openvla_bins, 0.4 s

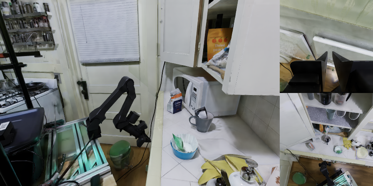R 60 307 887, 81 55 19, 6 24 -97, 12. Camera 510, -4 -93 -36

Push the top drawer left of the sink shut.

119 123 120 127 125 141 99
